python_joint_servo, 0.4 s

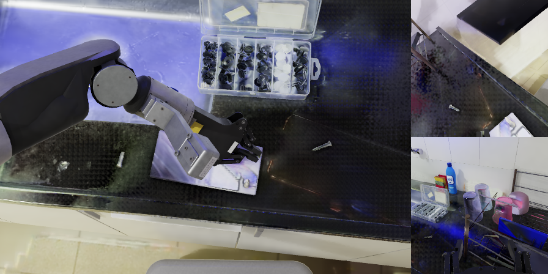R joints -50 29 92 -123 53 44 65, 258 -439 240, 90 33 -27, 34 -94 -1, 70. L joints -104 35 128 -92 -47 -31 -40, 358 -34 43, -24 -77 -59, -70 56 -44, 4. Camera 157 9 861, 27 4 -96, 2 -100 -4
right.servo_j([-0.873, 0.515, 1.602, -2.154, 0.917, 0.761, 1.126])
right.gripper.move(0.070)
left.servo_j([-1.808, 0.608, 2.240, -1.609, -0.814, -0.539, -0.692])
left.gripper.move(0.004)

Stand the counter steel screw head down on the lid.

left.servo_j([-1.827, 0.746, 2.209, -1.691, -0.447, -0.647, -0.596])
left.gripper.move(0.001)
